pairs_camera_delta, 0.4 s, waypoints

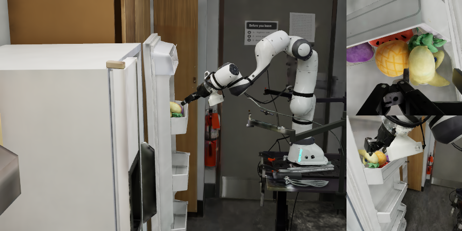R 67 -69 2862, -71 49 51, -49 19 -85, 64. Camera 1142, 0 -97 -25

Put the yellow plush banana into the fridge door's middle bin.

position x=-49 y=+29 z=+35 rotation rx=+0.8 ry=+0.4 rz=+0.9 grip=+1
